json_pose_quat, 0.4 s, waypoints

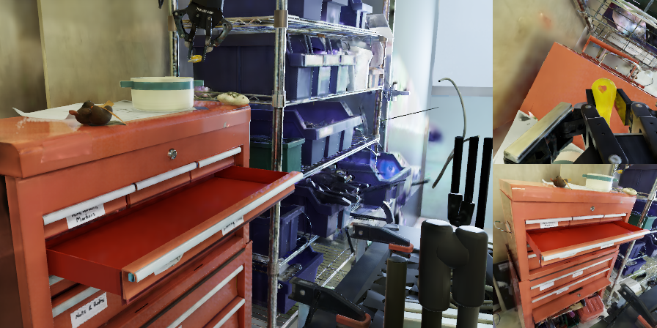R 790 -196 431, 33 -9 -94, -78 -58 -22, 25. Camera 109 651 418, 53 -82 -22, -84 -54 0
{"arm": {"position": [0.790, -0.196, 0.431], "rotation": [0.036, -0.872, 0.457, -0.171], "gripper": 0.025}}

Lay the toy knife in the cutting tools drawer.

{"arm": {"position": [0.607, -0.165, 0.437], "rotation": [0.009, -0.816, 0.554, -0.168], "gripper": 0.000}}
